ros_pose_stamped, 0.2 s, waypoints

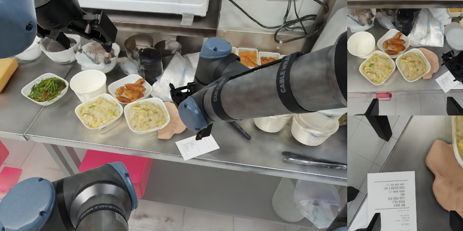R 386 15 49, -9 14 -99, 86 51 0, 88. L 265 227 428, 46 -2 -89, -2 -100 2, 87. Camera -142 -21 714, 65 12 -75, 17 -99 -1
right_pose: {position: {x: 0.3865, y: 0.0147, z: 0.0489}, orientation: {x: -0.494, y: -0.865, z: -0.041, w: 0.075}}
right_gripper: {position: 0.0876}
left_pose: {position: {x: 0.2651, y: 0.2271, z: 0.4282}, orientation: {x: 0.971, y: -0.006, z: 0.239, w: 0.011}}
left_gripper: {position: 0.0874}

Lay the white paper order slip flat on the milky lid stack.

right_pose: {position: {x: 0.3861, y: 0.0154, z: 0.0477}, orientation: {x: -0.491, y: -0.867, z: -0.040, w: 0.076}}
